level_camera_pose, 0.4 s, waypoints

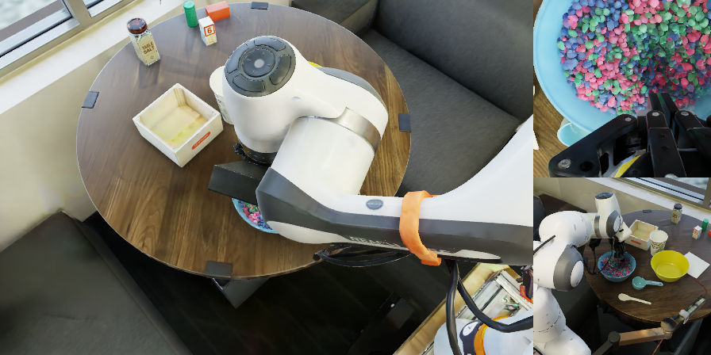R 16 581 315, 6 98 19, -94 0 34, 6. Camera 666, 0 89 46, 100 0 0
R504645329506598519406500534006

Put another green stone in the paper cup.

R491629358502599511401500513000
